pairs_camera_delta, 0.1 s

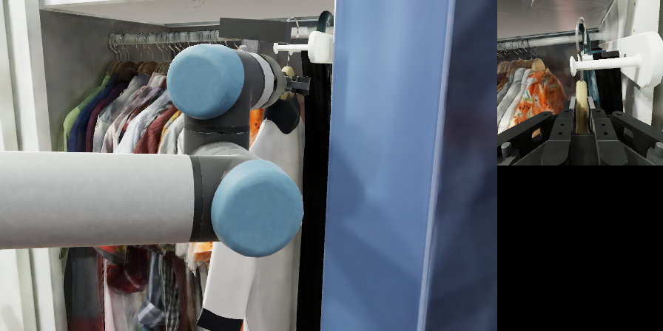R 51 -134 732, 35 -16 92, 93 16 -32, 12. Camera 838, 0 -98 -21

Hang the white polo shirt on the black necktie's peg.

position x=+11 y=+7 z=+10 rotation rx=+0.0 ry=+0.0 rz=-0.1 grip=-12
